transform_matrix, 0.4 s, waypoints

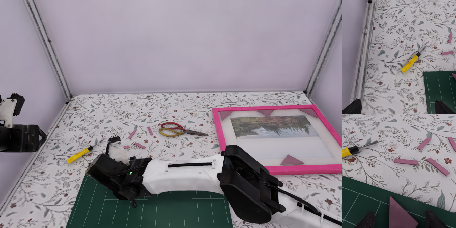R 305 177 38, 80 26 -54, 31 -95 -1, 58. L 279 397 206, 69 -5 -72, -6 -100 1, 84. Camera -161 -6 635, 77 2 -64, -2 -100 -5
right matrix: 0.516 0.307 0.800 0.305 0.158 -0.952 0.264 0.177 0.842 -0.009 -0.540 0.038; gripper: 0.058
left matrix: 0.717 -0.064 0.695 0.279 -0.042 -0.998 -0.048 0.397 0.696 0.006 -0.718 0.206; gripper: 0.084

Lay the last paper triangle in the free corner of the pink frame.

right matrix: 0.525 0.316 0.790 0.303 0.195 -0.949 0.249 0.174 0.828 0.023 -0.560 0.016; gripper: 0.059
left matrix: 0.715 -0.063 0.696 0.279 -0.040 -0.998 -0.049 0.397 0.697 0.007 -0.717 0.206; gripper: 0.085
